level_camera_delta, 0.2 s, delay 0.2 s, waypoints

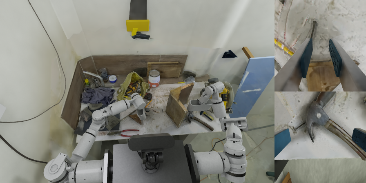R 437 1111 537, 0 100 -2, 100 0 5, 94. L 44 1165 552, 24 97 2, 5 0 -100, 25. Camera 1203, -1 83 56, 100 2 0

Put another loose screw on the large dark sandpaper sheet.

L515510510501497495501
